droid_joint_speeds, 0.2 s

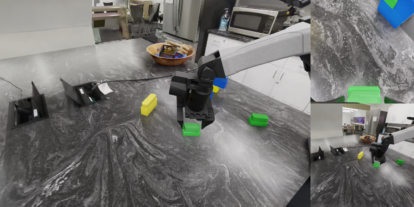R joints 20 124 98 -60 24 78, 408 113 35, 20 -36 -91, -86 -51 2, 74. Camera 288 568 460, 43 -69 -58, -84 -54 2

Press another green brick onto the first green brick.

[0.00, 0.00, 0.00, 0.00, 0.00, -0.01, 0.39]
